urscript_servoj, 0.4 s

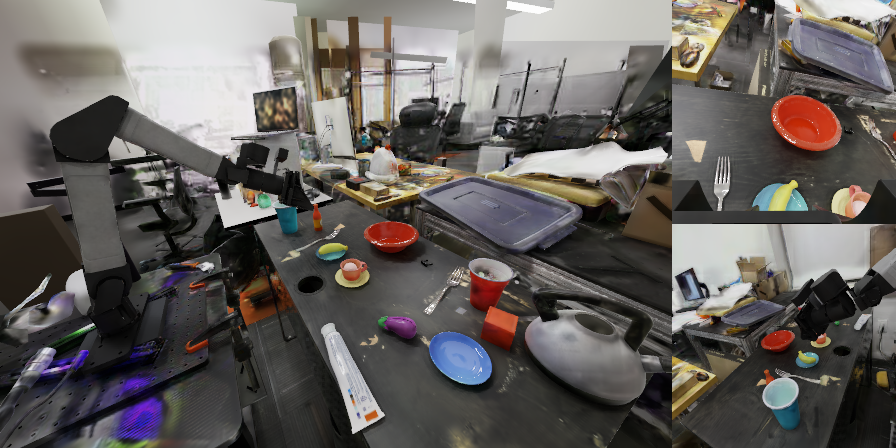R joints 21 103 64 11 29 -1, 483 97 169, 90 -18 -40, -8 -97 24, 46. Camera 267 -546 419, 39 82 -42, 88 -47 -9
servoj([0.3686, 1.8010, 1.1249, 0.1979, 0.5102, -0.0120])
rq_move(96)

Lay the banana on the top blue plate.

servoj([0.3680, 1.8065, 1.1273, 0.1873, 0.5086, -0.0112])
rq_move(97)
